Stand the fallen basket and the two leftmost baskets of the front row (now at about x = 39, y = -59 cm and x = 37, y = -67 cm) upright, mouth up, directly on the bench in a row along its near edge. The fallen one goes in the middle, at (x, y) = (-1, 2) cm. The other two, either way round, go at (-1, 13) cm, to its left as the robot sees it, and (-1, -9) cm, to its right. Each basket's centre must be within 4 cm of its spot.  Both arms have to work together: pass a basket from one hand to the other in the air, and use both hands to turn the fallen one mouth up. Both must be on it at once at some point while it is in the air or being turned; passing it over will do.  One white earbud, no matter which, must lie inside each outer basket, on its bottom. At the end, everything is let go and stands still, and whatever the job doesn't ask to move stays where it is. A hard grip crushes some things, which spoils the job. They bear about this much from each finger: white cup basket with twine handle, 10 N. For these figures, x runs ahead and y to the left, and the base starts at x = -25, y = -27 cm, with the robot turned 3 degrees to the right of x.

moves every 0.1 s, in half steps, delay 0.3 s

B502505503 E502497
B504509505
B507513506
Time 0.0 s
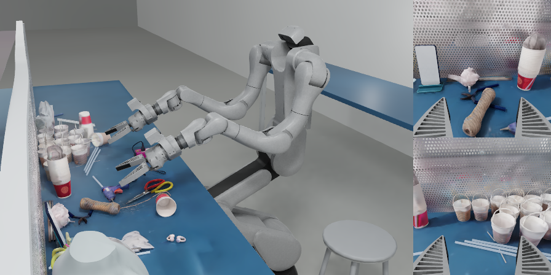C520 R386666714414543471470503595119e538645753 L419667611414543474471499596119e572646645 E500539

B509517507
B510519508
B511520508
B511520508
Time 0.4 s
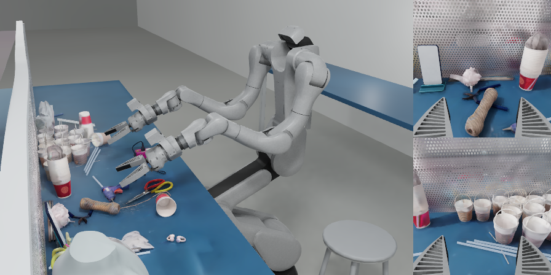C520 R385666712415543471469503595119e537645751 L420667609414543474470499595119e573646645 E500539

B511520507
B511520507
B511520507
B511520508
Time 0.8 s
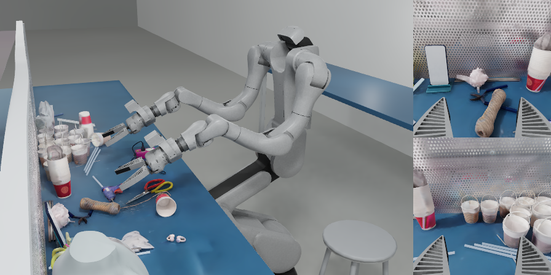C520 R384666704415543469467503594119e535645746 L420667602414543472469499595119e573646640 E500539

B510520508
B510520508
B510520508
B511520507
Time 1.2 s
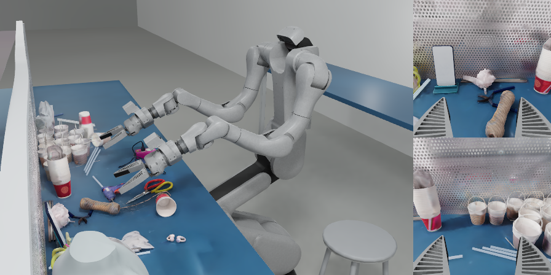C520 R383666697416543468466503594119e534645742 L421667595415543471467499594119e573646636 E500539

B511520507
B511520507
B511520508
B511520508
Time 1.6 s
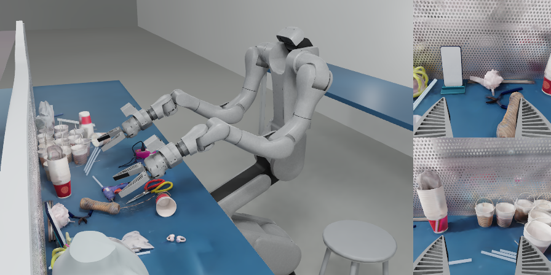C520 R383666690416543467464503593119e532645737 L422667589415543470466499594119e573646632 E500539

B511520508
B511520508
B511520507
B511520507
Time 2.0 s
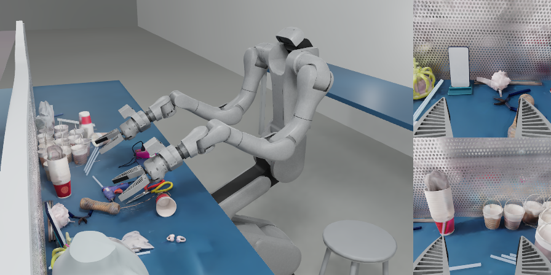C520 R382666683417543466463503593119e531645733 L423667583416543468465499593119e573646628 E500539

B511520507
B511520507
B511520508
B511520508
